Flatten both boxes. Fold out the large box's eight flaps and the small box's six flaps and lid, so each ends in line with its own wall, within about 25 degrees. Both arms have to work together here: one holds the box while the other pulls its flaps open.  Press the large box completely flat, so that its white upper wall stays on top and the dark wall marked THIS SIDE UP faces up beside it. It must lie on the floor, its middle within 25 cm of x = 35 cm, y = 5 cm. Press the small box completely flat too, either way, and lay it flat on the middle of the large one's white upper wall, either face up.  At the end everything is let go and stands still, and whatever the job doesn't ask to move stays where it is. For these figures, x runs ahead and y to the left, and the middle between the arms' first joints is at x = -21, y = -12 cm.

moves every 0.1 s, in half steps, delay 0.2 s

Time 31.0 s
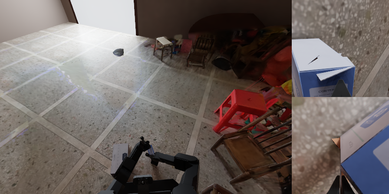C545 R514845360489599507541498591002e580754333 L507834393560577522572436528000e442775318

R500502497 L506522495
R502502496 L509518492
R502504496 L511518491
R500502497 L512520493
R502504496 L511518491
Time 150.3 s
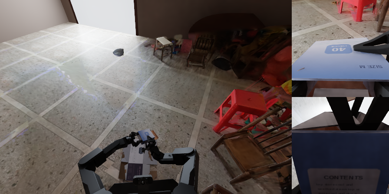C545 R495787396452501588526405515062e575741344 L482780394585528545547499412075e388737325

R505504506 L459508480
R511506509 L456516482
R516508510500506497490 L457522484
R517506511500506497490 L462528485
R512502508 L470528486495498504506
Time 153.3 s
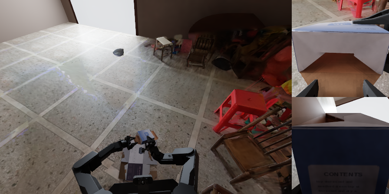C545 R495787395452501588526405515062e575742344 L472785389585528545547499412050e382737319

L507496505502486506460
L512492508505470512460
L532484489506474508465
L538494473504476507486
L547506494500488503500
L572508510499506496500
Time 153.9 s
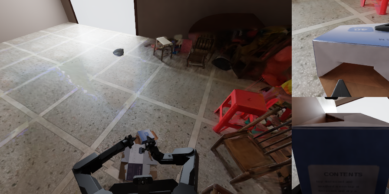C545 R495787395452501588526405515062e575742344 L471784394566533567569510428000e383739319

L543510529
L494512542
L472504534501494502500
L480504522500494503500
L479498502
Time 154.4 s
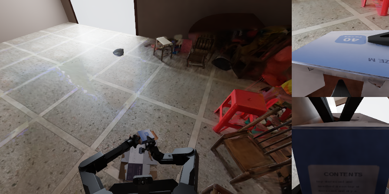C545 R495787395452501588526405515062e575742344 L480785397569532565566508425000e388742322

L466492500
L453488506
L455482512
L466476518
L464476522
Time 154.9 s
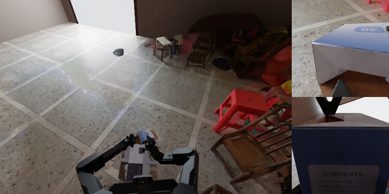C545 R495787395452501588526405515062e575742344 L473784398569533565566508426000e385740320

L465482527
L465488532
L475494523
L483498514
L496502498497510497500
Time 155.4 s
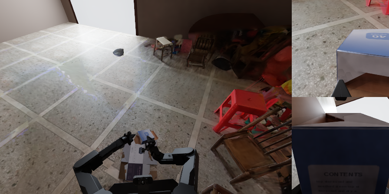C545 R495787395452501588526405515062e575742344 L468780401569533565566508425000e383736320

L505506488493524495500
L498508494492524499500
L499512496492524499500
L505512493490526498500
L511514491490526498500
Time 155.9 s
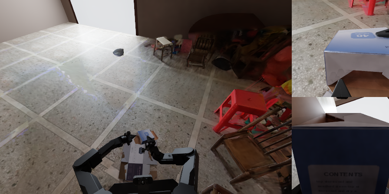C545 R495787395452501588526405515062e575742344 L471781396584532544546501411000e385733323

L510510494493526498500
L508512494492526499500
L506514495493524501500
L509514495493524501500
L526518506496512501500
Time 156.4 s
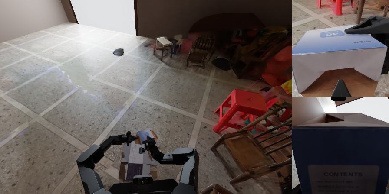C545 R495787395452501588526405515062e575742344 L475782390593531519522493403000e390731329

L545522522
L542514494
L528512471
L510506468
L505508475496504498500
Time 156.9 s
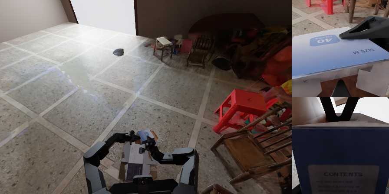C545 R495787395452501588526405515062e575742344 L482783392593532516519493402000e396731333

L491504476
L481498469
L481496459
L491496452
L502492443496504498500
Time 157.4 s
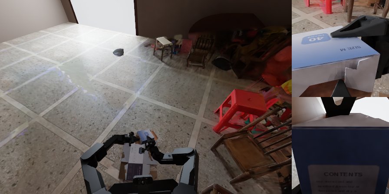C545 R494787395452501588526405515062e575742344 L479782388593533516519493402000e392731330

L508490438495506497500
L517492446496508495500
L524496454496508495500
L519496463497506497500
L513498468
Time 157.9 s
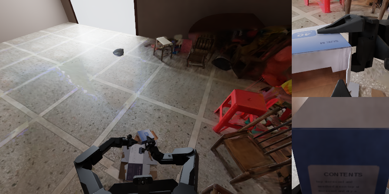C545 R494787395452501588526405515062e575742344 L478780380593533515518492402000e385730325

L497500481e488510486
L488502489
L485502494
L482504497
L482504500
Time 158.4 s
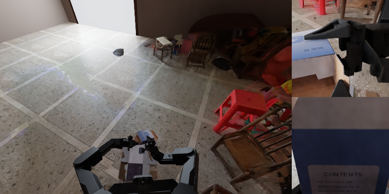C545 R494787395452501588526405515062e575742344 L478778377594532513516492402000e384731324

L488504502
L493502501
L496504501
L496504501
L496502501
L494504500
L496504501
L496504501
L497504500
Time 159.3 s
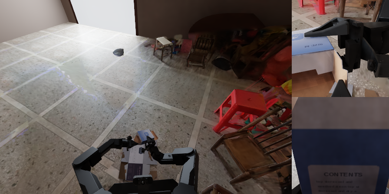C545 R494787395452501588526405515062e575742344 L477778376594532512516491402000e383730323

L497504500
L497504500
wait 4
L474486506505488493540
L451470513510476487540
L452468514512476487540
L483468517514480486540
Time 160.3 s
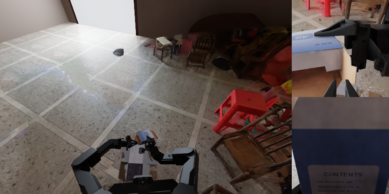C545 R494787395452501588526405515062e575742344 L470777380593527524527493404030e381731320

L511466522514482480537
L514468522513482481522
L513484510467484473507
L521490490423490458500
L519498489417494457500
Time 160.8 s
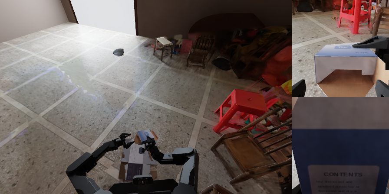C545 R494787395452501588526405515062e575742344 L464770388588512546547482414079e376734314

L518504490414494457500
L519506489413494459500
L524504482413496456500
L528498477414498454500
L524496479414496457500e542660410
